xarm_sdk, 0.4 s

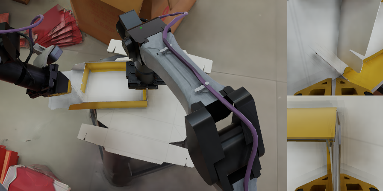R 393 28 24, 0 0 -100, 12 -99 0, 3. L 353 239 44, 8 -60 -80, 8 -80 60, 0. Camera 118 7 700, 34 4 -94, 10 -99 0
right.set_servo_cartesian([393.1, 28.4, 24.2, 179.8, 0.2, 6.9])
right.set_gripper_position(28)
left.set_servo_cartesian([353.4, 239.0, 43.8, 143.0, -0.7, 6.3])
left.set_gripper_position(0)

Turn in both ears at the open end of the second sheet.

right.set_servo_cartesian([393.0, 28.4, 24.1, 179.8, 0.3, 6.9])
right.set_gripper_position(0)
left.set_servo_cartesian([361.8, 215.9, 39.6, 141.6, 0.9, 7.9])
